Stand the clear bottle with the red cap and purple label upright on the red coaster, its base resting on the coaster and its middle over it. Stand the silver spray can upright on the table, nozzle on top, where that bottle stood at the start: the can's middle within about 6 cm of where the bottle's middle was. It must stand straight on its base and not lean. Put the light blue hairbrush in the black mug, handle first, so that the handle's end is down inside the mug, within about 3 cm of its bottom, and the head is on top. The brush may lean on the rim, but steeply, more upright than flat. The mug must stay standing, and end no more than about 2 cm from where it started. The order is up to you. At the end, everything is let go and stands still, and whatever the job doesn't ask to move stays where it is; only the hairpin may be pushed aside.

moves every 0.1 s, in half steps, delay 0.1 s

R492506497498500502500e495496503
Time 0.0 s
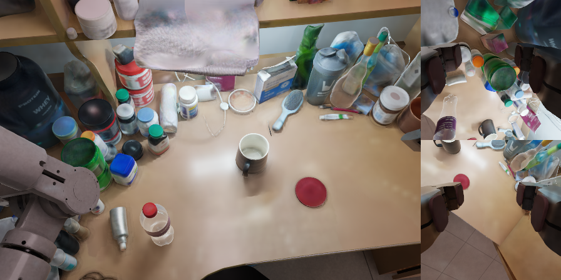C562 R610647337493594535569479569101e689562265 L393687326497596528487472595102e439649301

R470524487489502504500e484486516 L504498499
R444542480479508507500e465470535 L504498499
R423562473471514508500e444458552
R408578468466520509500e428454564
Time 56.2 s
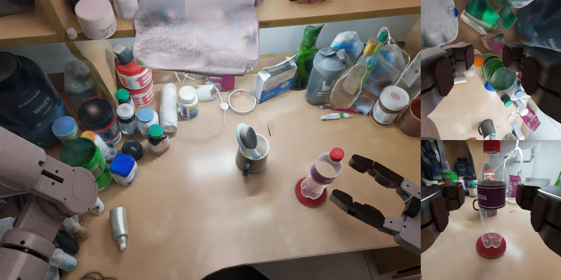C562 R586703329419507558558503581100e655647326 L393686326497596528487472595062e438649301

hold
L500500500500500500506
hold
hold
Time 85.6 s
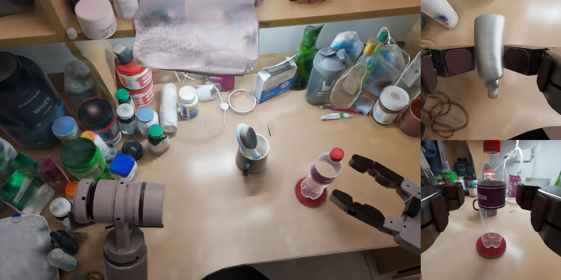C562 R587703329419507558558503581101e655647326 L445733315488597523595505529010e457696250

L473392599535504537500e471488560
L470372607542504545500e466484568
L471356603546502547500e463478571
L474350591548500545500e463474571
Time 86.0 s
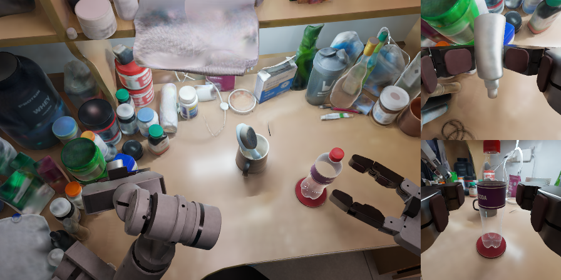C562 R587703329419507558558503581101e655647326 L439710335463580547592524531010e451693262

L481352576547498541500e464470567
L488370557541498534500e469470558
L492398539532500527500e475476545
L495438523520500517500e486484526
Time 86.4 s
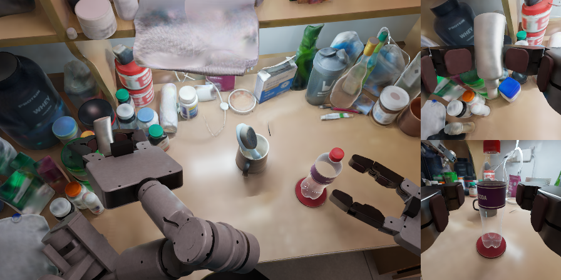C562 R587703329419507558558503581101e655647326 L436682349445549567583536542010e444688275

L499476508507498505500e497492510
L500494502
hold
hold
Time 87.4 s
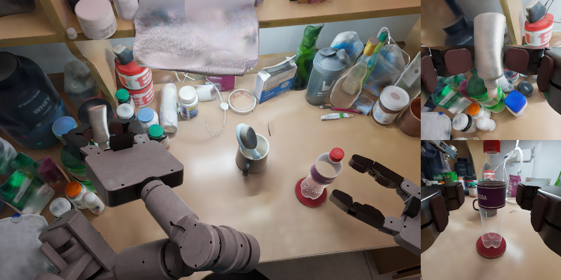C562 R587703329419507558558503581101e655647326 L433677353442541570580541543010e442690273

L457522504493502517500e490550430
L444522498491502523500e490554416
L435518490489504531500e486556401
L428514481486504540500e484554387
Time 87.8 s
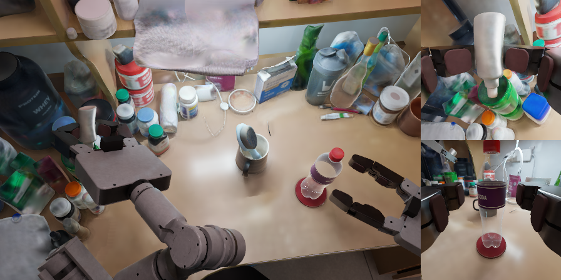C562 R587703329419507558558503581101e655647326 L424680354438534570574555539010e440700258

L423508473483504548500e484548374
L426500467478504555500e484540362
L435492462472506565500e485530354
L453488461469510572500e483518344
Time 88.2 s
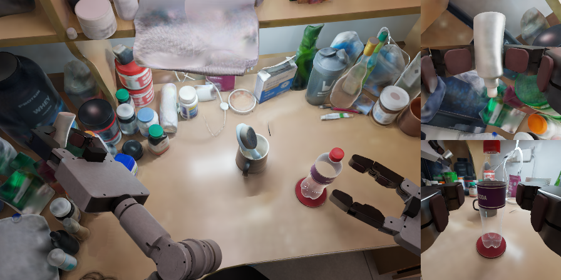C562 R587703329419507558558503581101e655647326 L409678349431517570548584527010e436709232

L476488460464512578500e481504340
L503492466458514583500e485488340
L534504473453520586500e485474342
L564524479449524587500e483460344
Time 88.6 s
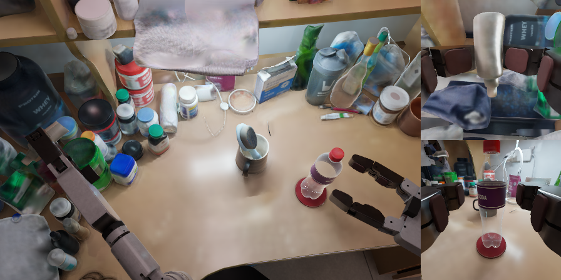C562 R587703329419507558558503581101e655647326 L407673342435495576491600499010e433709200

L590546479449528587500e483448352
L608572478449532586500e482438362
L624600470447534583500e482430374
L628622456448536577500e482426388
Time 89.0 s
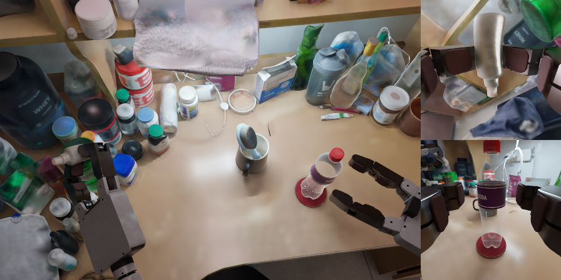C562 R587703329419507558558503581101e655647326 L424680340456490589436573477010e429700173

L626634444453538570500e482422400
L615640430456538564500e482424415
L600638422461536557500e484428429
L584622421467532546500e486436443
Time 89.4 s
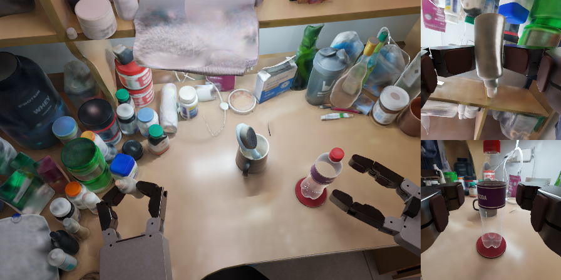C562 R587703329419507558558503581101e655647326 L454710327488509599402515486010e425683151

L563602426472526536500e488448458
L547574440480520523500e490462470
L526542463490512515500e494476483
L508516485497504506500e499490494
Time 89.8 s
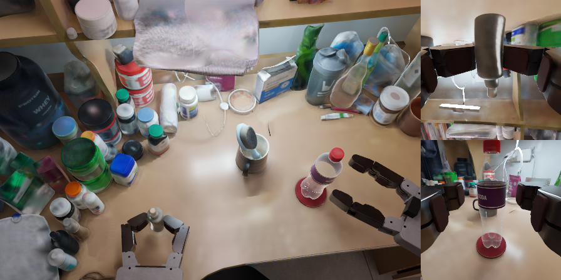C562 R587703329419507558558503581101e655647326 L467729314501525597400491504010e423674143

L501504496
hold
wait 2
L500506498
L500510500
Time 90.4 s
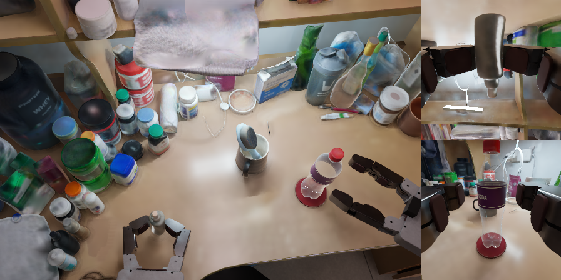C562 R587703329419507558558503581101e655647326 L467730313502525597401489504010e423673142

L502512500
L500510500
L500508500
L500508500
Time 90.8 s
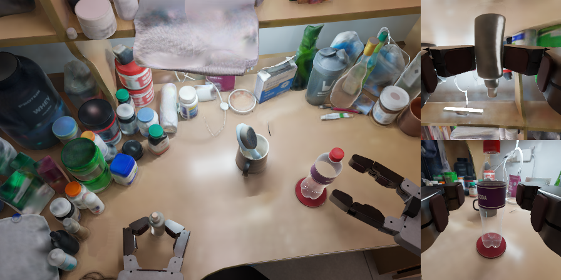C562 R587703329419507558558503581101e655647326 L467733313501526597401489504010e423674143

L500506500
L500506500
L500506500
L500506500
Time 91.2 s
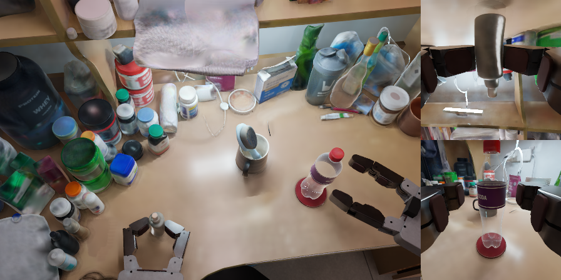C562 R587703329419507558558503581101e655647326 L467734313501526597401489504010e423674143

L502506500
L500506500
L500506500
L500504500
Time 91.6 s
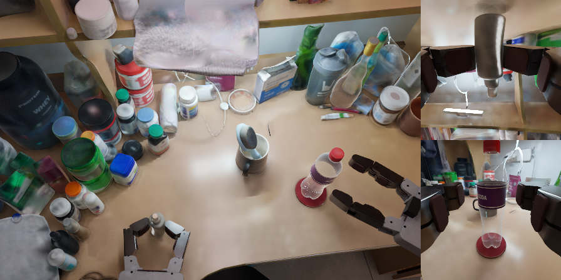C562 R587703329419507558558503581101e655647326 L467735313501526597401489504010e422675144

L500504500
L500504500
L502504500
L502506500
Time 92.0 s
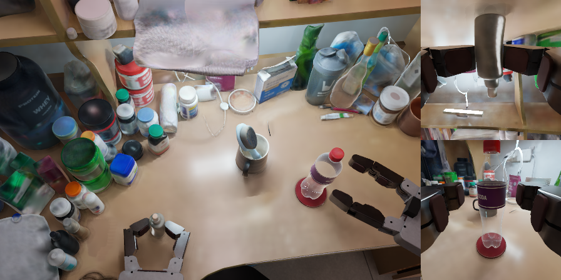C562 R587703329419507558558503581101e655647326 L467736313501526597401489504010e422675144

hold
L500504500
L500504498
hold
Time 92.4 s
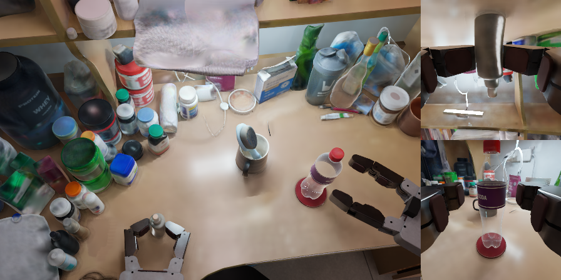C562 R587703329419507558558503581101e655647326 L467737313501526597401489504010e422676145

hold
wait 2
L498500498500500500517
L499500496500500500517
L499500492500500500522
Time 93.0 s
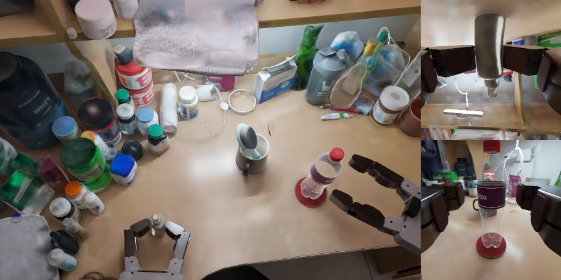C562 R587703329419507558558503581101e655647326 L467737312501525597401489504019e422676144

L501500490500500500510
L502502488500500500524
L500502488500500500511
L500500488498500500520
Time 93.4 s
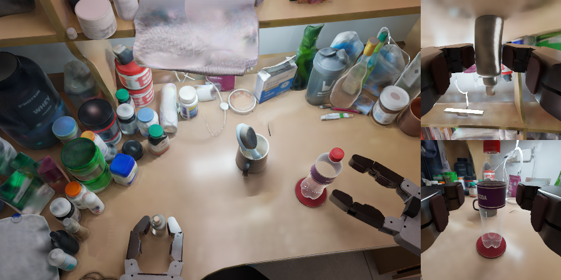C562 R587703329419507558558503581101e655647326 L467737311501525597401489504047e421675144

L499500490498500500520
L499498490500500500513
L500498488500500500508
L501498482500500500519
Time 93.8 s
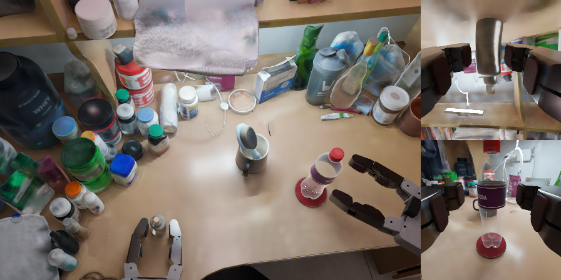C562 R587703329419507558558503581101e655647326 L467737308501526597401489504069e420674143

L499498480500500500517
L500498484500500500506
L500496486500500500507
L500496486500500500511
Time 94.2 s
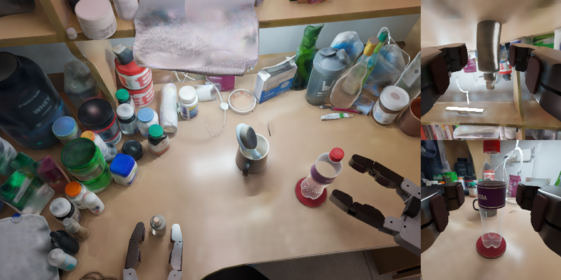C562 R587703329419507558558503581101e655647326 L467736305501526597401489504086e419672141

L500496486
L499496492
L499498492500500500506
L499496490500500500506
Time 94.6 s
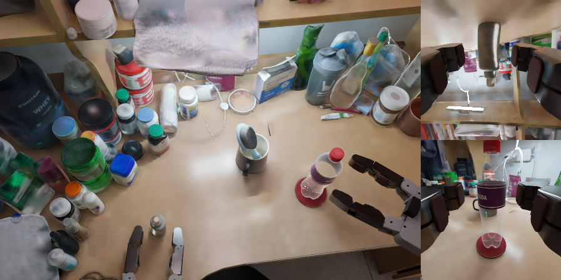C562 R587703329419507558558503581101e655647326 L466736303501526597401489504093e418670140

L501496490
L501496490
L499496492
L499496492500500500505
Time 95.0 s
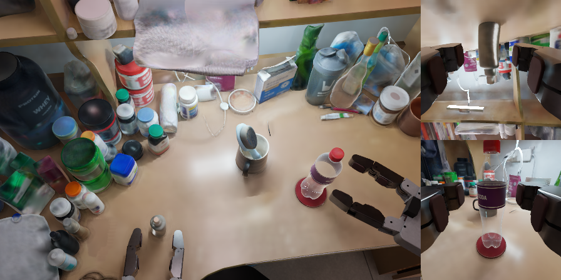C562 R587703329419507558558503581101e655647326 L467735301501526597401489504095e418669139

L501498492500500500506
L501498494
L499498494
L499498494
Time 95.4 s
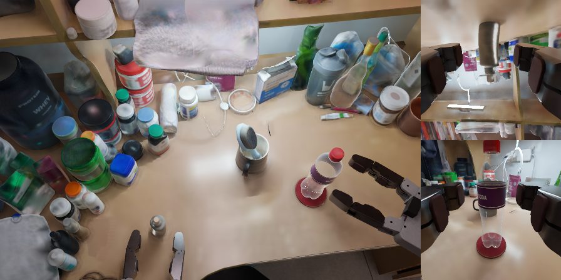C562 R587703329419507558558503581101e655647326 L467735299501526597401489504099e417668139

L501498496
L501498496
L499498496e488502500
L499498496e488502500
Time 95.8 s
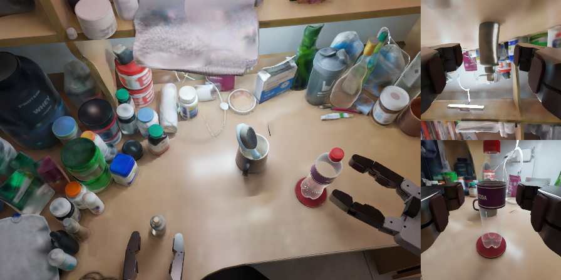C562 R587703329419507558558503581101e655647326 L467734299501526597401489504099e417667138

L501496496
L501498496
L501498496
L501498494
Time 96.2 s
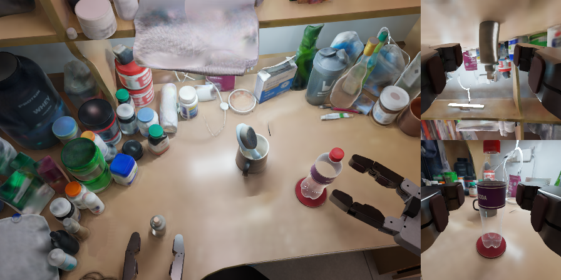C562 R587703329419507558558503581101e655647326 L467734298501526597401489504099e416667138

L499498494
hold
hold
hold
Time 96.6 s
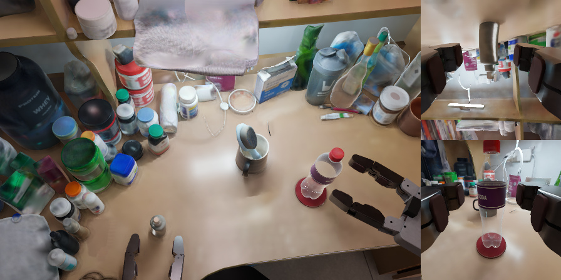C562 R587703329419507558558503581101e655647326 L467734297501526597401489504099e415667138

hold
hold
hold
hold
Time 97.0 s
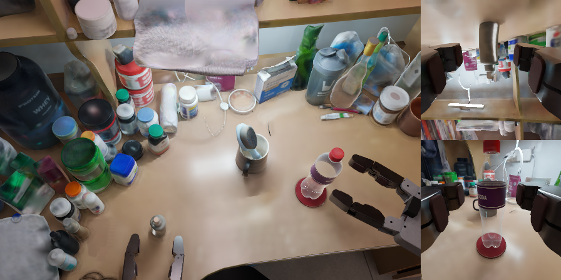C562 R587703329419507558558503581101e655647326 L467733297501526597401489504100e415667138

hold
hold
hold
hold
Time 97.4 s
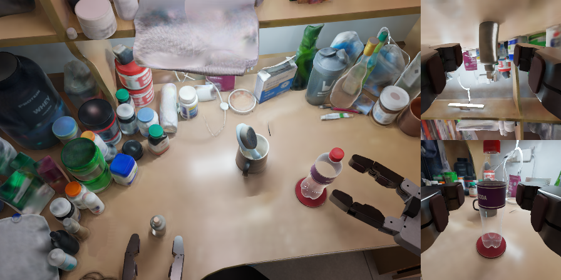C562 R587703329419507558558503581101e655647326 L467733297501526597401489504100e415667138

hold
hold
hold
hold
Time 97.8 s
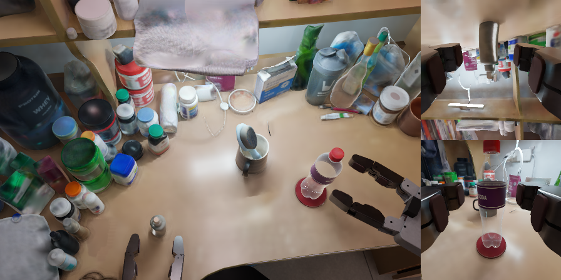C562 R587703329419507558558503581101e655647326 L467733297501526597401489504100e415667138

done
